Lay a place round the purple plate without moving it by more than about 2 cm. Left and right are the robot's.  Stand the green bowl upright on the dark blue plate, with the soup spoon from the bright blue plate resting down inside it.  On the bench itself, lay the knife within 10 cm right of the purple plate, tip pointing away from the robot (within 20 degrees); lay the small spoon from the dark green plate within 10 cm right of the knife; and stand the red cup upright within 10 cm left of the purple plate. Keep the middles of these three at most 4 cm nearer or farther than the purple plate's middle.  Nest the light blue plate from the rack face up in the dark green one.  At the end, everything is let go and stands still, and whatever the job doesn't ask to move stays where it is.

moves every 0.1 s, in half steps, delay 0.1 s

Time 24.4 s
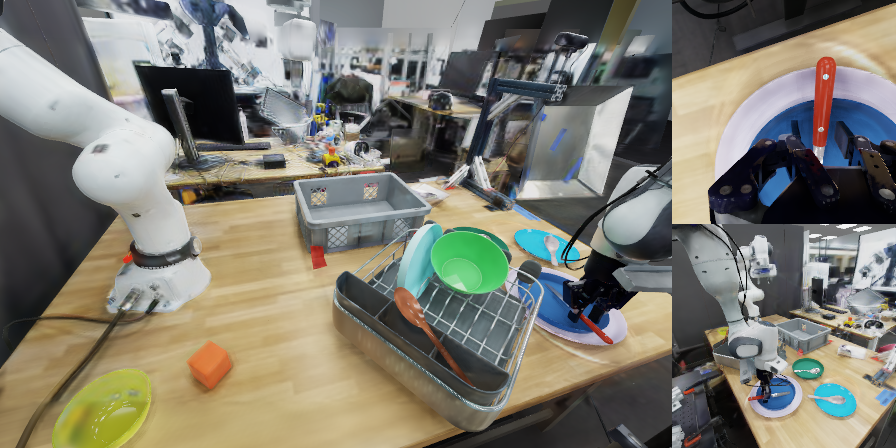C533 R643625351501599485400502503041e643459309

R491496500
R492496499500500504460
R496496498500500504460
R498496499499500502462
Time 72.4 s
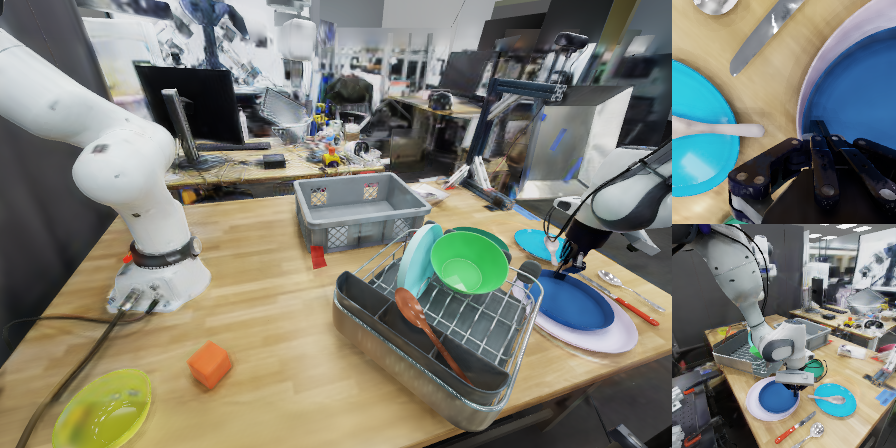C533 R653625386501600499452500412002e657469317

R498510505
R496504500
R495500498
R496496498
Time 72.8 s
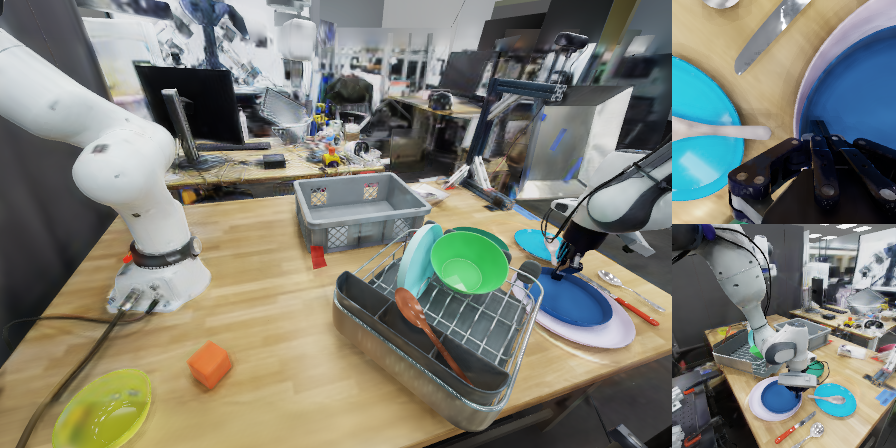C533 R653627387500600499453499412002e658471318

R497494497
R499494497
R499494497
R499494497
R499494497
R499494497
R500494496
R500494496
R500496496
R500496496
R500498496
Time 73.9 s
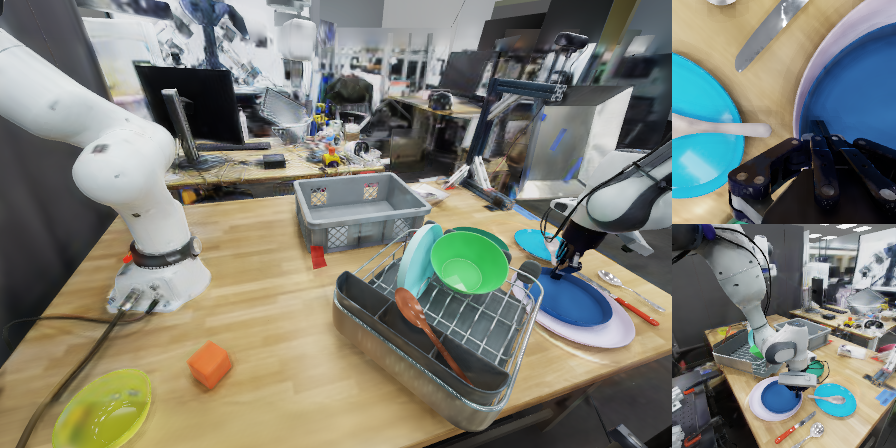C533 R652627387500600499453500412002e658471318

R500498496
R500500496
R500500496
hold
